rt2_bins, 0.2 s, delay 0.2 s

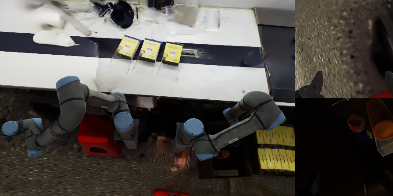R 19 -605 -319, -32 32 -89, -56 -82 -9, 88. L -99 943 111, 9 46 -88, 95 -31 -7, 88. Camera -328 45 1475, 37 3 -93, 8 -100 0

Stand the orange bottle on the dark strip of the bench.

0 118 105 79 125 141 162 0 128 128 128 128 128 128 0
